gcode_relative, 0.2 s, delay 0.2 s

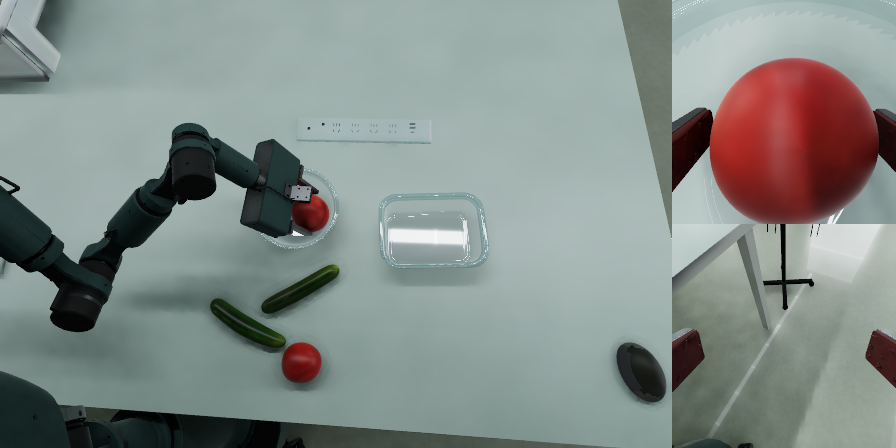R 319 -413 106, 78 1 -62, -1 -100 -2, 86. L 455 250 47, 42 -26 -87, -53 -85 0, 79. Camera 427 -43 762, 9 32 -94, 91 -42 -6

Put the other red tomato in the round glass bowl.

T2 G91 G1 X-0.4 Y-0.3 Z10.4 A0.0 B0.0 C0.0 S78.1
